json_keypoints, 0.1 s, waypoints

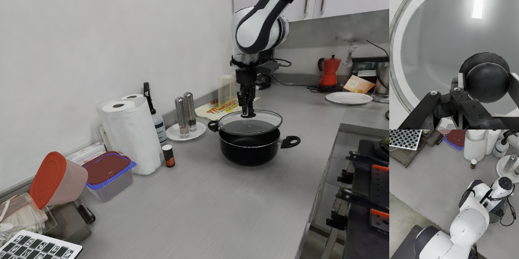R 548 -53 196, -7 1 -100, -11 99 2, 47. Camera 238 591 484, 61 -65 -44, -76 -64 -11
{"arm": {"points": [556.3, -55.0, 315.3, 551.4, -86.7, 194.8, 544.3, -19.9, 196.3]}}

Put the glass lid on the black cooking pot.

{"arm": {"points": [554.7, -54.6, 301.4, 548.6, -67.2, 181.5, 545.7, -39.9, 181.9]}}
